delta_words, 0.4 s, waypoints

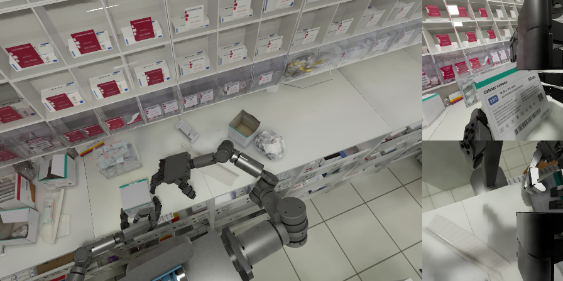R -141 1160 462, 34 93 -13, 67 -34 -67, 162, tips -101 2 163, -212 -170 119, -192 -197 120, -51 -80 42, -35 -101 41. L -367 1225 390, -41 -4 91, 85 -36 37, 113, tips -104 20 158, -174 157 132, -142 170 142, -47 84 41, -29 104 40. Camera 1305, 0 85 53, 100 0 0

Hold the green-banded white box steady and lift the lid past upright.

R left 3 down 1 near 3 tipaway 0 close 1t500500500i500500500m500500500r500500500l500500500 L close 9t500500500i500500501m500500501r500500500l500500500
